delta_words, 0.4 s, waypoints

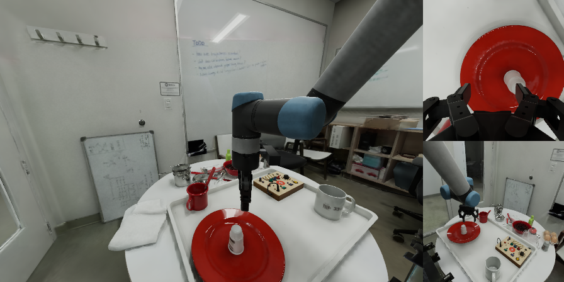R 91 276 360, 0 100 -1, -17 -1 -99, 64. Camera 416, -1 25 97, 100 3 0

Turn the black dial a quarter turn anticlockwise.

R right 82 down 15 away 137 ccw 16 close 1
